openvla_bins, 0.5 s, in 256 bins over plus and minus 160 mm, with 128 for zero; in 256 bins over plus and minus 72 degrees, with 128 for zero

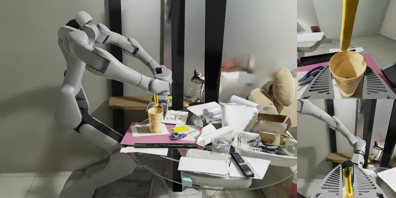R 38 -74 1869, -8 -4 100, 100 -4 8, 32. L 40 103 1944, -24 75 -62, -96 -10 25, 99. Camera 865, 0 -94 -34

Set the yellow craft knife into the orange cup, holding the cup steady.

128 129 129 129 128 129 0 128 128 128 128 128 128 125
